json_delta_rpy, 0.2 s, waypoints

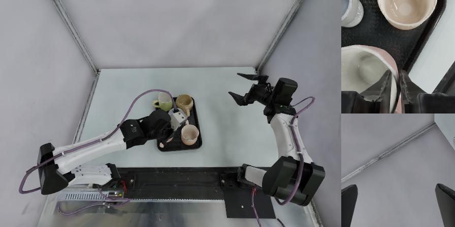R 365 -263 290, 82 50 -30, -45 23 -86, 86. L 176 28 169, 40 -57 -72, -82 -57 -1, 8. Camera -119 12 854, 51 2 -86, 1 -100 -2

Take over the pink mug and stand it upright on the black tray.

{"right": {"position": {"x": -0.6, "y": 0.7, "z": -0.4}, "rotation": {"roll": 0.0, "pitch": 0.2, "yaw": 0.1}, "grip": 1.00}, "left": {"position": {"x": 3.7, "y": -4.4, "z": -1.0}, "rotation": {"roll": -0.8, "pitch": -0.5, "yaw": 0.2}, "grip": 0.00}}
